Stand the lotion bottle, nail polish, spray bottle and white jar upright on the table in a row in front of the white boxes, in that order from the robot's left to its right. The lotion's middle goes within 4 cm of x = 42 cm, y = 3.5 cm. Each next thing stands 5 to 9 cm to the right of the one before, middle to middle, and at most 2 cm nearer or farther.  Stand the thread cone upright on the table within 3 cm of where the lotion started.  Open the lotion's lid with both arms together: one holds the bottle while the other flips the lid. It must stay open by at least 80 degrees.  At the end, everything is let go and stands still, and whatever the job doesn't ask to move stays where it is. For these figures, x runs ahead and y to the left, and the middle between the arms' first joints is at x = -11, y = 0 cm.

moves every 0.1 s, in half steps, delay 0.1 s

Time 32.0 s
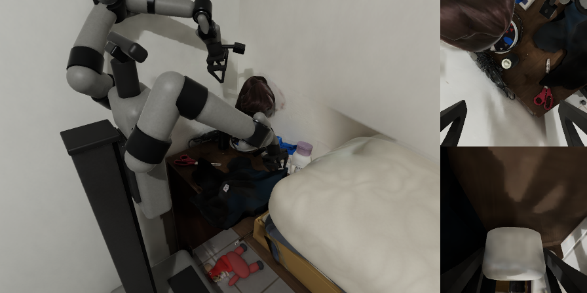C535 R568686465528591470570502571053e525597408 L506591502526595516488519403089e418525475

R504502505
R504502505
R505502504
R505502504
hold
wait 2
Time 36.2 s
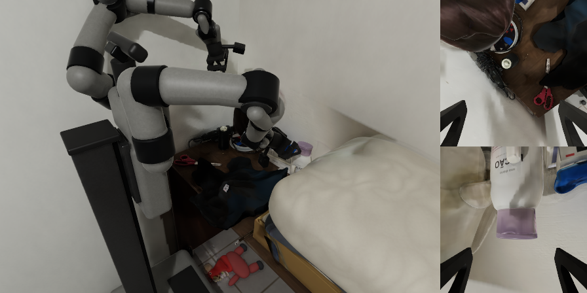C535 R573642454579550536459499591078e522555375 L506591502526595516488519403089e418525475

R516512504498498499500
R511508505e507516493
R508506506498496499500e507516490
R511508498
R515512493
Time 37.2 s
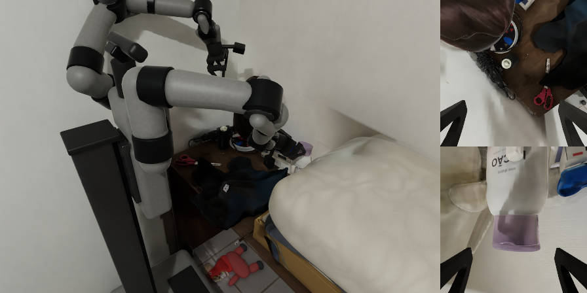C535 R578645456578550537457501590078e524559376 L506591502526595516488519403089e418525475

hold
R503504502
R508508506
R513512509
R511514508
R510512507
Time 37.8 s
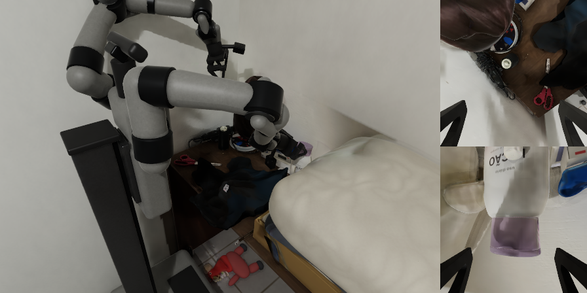C535 R580646458578549538457500590078e525561377 L506591502526595516488519403089e418525475

R509512504
R509508504
R508508503
R508510503
R506508502
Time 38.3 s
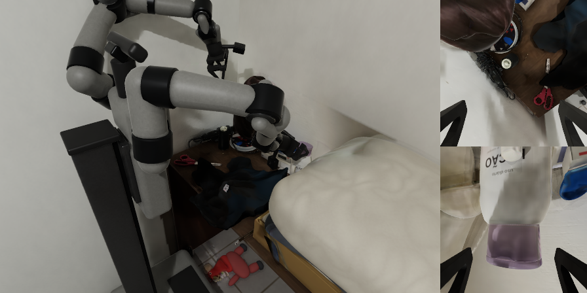C535 R583648459578549538456501590078e526563379 L506591502526595516488519403089e418525475

R502506501
hold
hold
R500502497
R501502498
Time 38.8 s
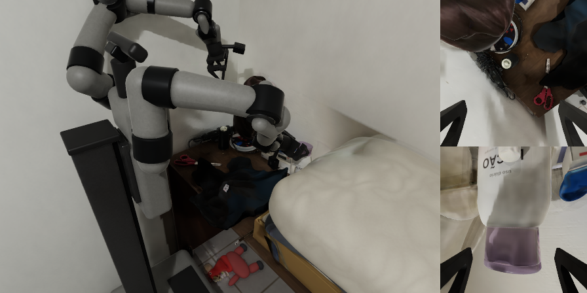C535 R583648460578549538456501590078e526563379 L506591502526595516488519403089e418525475

hold
hold
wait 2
R507504500500500503500
R513510502
R524514505
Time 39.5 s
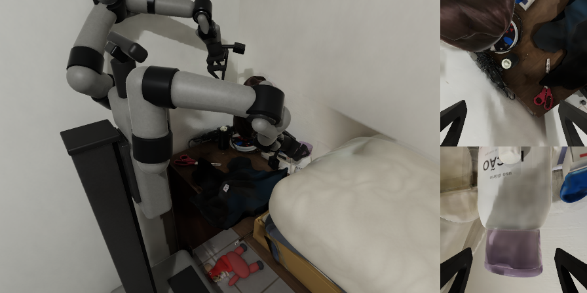C535 R584649460578550538456500590078e526564380 L506591502526595516488519403089e418525475

R526520509
R516516509
R508510506
R502506504500498500494
R503502500501500498494
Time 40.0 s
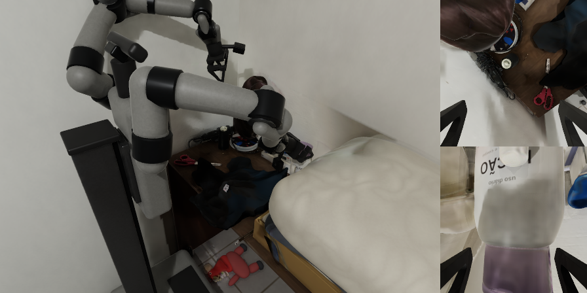C535 R589652461578551538456500590077e527567382 L506591502526595516488519403089e418525475

R501500498500500500488
R500500500500500500488
R502496501501500498488
R502496501501500498488
R501498498500500500488
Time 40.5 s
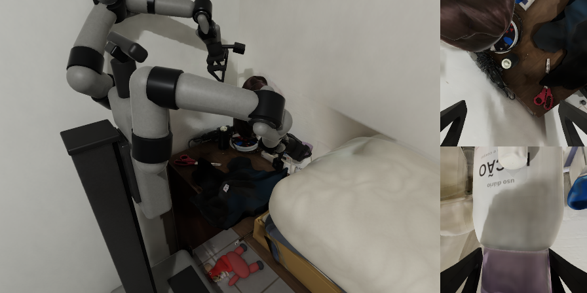C535 R589652462577551538456500590058e527567382 L506591502526595516488519403089e418525475

R501500498500500500488
R500498500500500500488
R500498500500500500494
R500500500500500500494
R500496500500504500494
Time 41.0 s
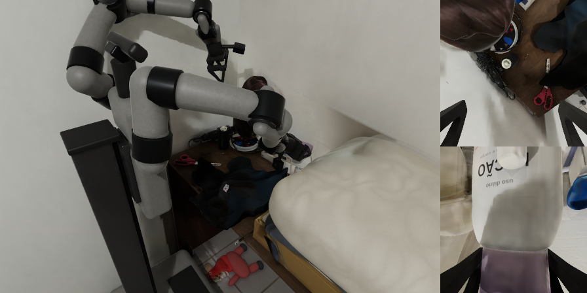C535 R589652462577551538456500590056e527567382 L506591502526595516488519403089e418525475

R500488500500510500504
R502484497500524500500
R502476501501532498500
R500476510501536498500
R502478514504538498500
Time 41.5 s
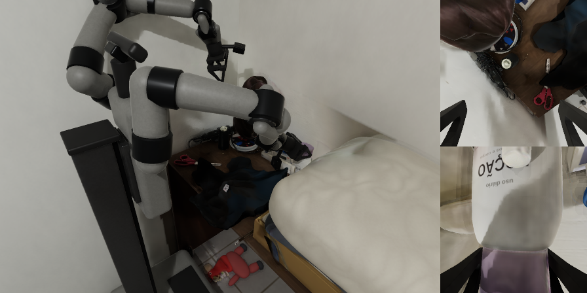C535 R589652459582552523472501596056e527568384 L506591502526595516488519403089e418525475

R502484511504540498500
R504492505501540498500
R503496502501542498500
R502492504502542497500
R500492507501540498500
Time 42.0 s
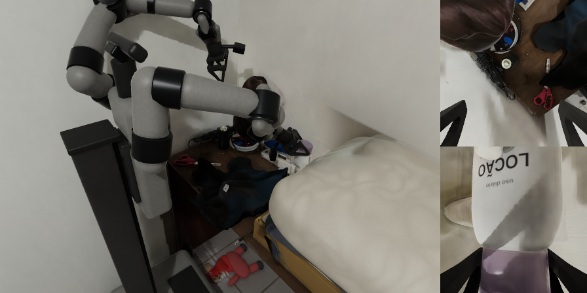C535 R589650460586551493508501600056e527572394 L506591502526595516488519403089e418525475

R500494507503540500500
R501492506503542500500
R499494504501540498500
R496496505501540498500
R496500505501538498500
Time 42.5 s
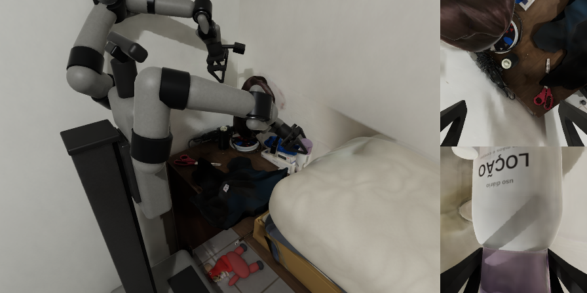C535 R590650460578550463542501591056e525577407 L506591502526595516488519403089e418525475

R495504506502530501500e472514559
R495508506502522501500e473510552
R497504508500516497500
R500502507501512496500
R499508502501510498500
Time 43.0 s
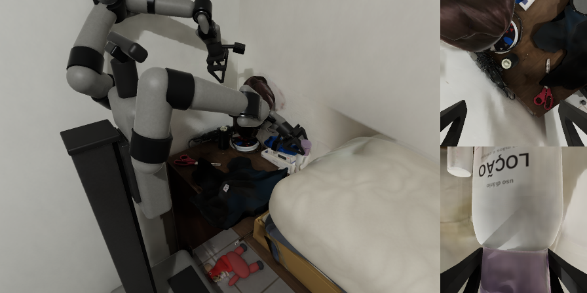C535 R590652460568551447561501579056e520582418 L506591502526595516488519403089e418525475

hold
Re489496515
Re490494510
hold
hold
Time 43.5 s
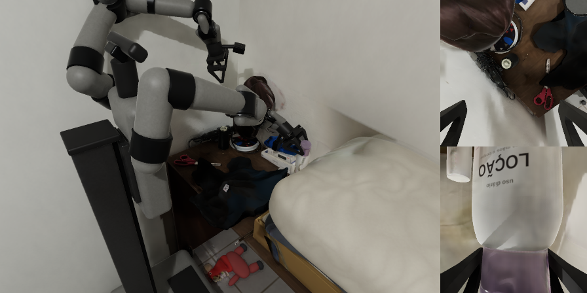C535 R590652460566551445564500577056e518583421 L506591502526595516488519403089e418525475

hold
R500498500498500499524
R500498500500500500524
R500500500500500500516
hold
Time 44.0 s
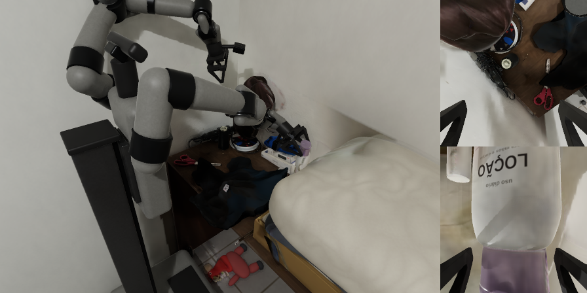C535 R589652461566551445564500577078e518583421 L506591502526595516488519403089e418525475

hold
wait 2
R497500500500494500500
R496498502500488500500
R492496504500476500500
R492492501500468500500
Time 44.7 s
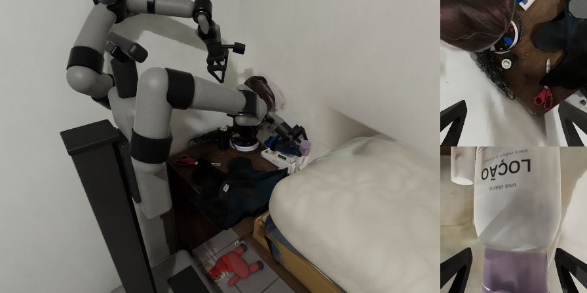C535 R588653461570551449559500581078e519581419 L506591502526595516488519403089e418525475

R490492500500466500500e512454467
R494490498500470500500e505456472
R493488503501476498500
R494490505501478498500
R493494503500476500500
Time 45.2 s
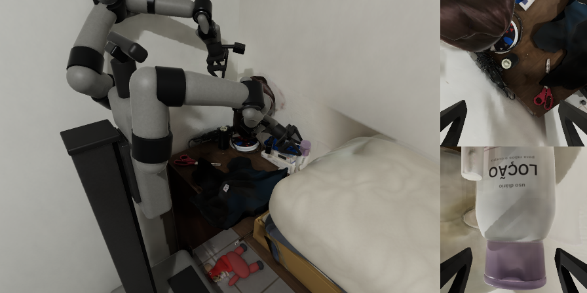C535 R585651462581551469536500593078e521573412 L506591502526595516488519403089e418525475

R493494503500476500500
R496492502501480498500
R496494502500484500500
R498496503500490500500
R500496503
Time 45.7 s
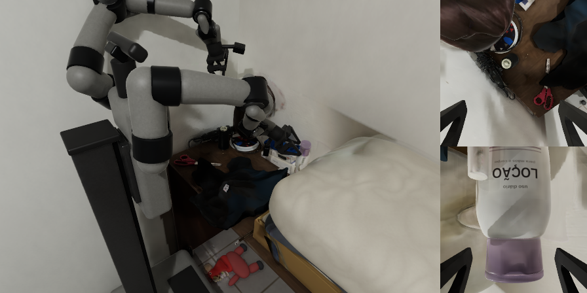C535 R584651463584551482521499598078e522569407 L506591502526595516488519403089e418525475

hold
hold
hold
R506502499498500499500
R512506497
R522510494497502500500
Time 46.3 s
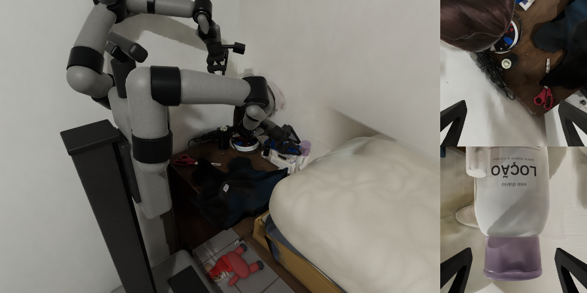C535 R584650463585550483520499598078e523569406 L506591502526595516488519403089e418525475

R526516491499504502500
R519514494
R510510500
R505504504502500501460
R502502504502500501460
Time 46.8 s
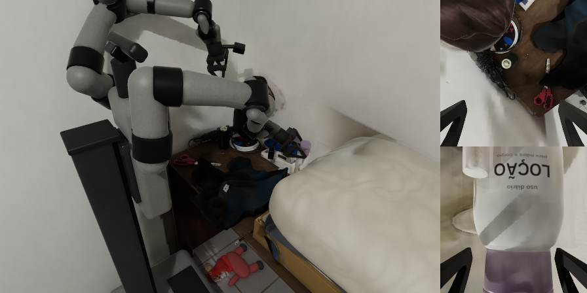C535 R588653461584550481521501598078e523571406 L506591502526595516488519403089e418525475

R499502504500502500460
R499502502500502500460
R500502500502502501460
R499502502502500501460
R499496502
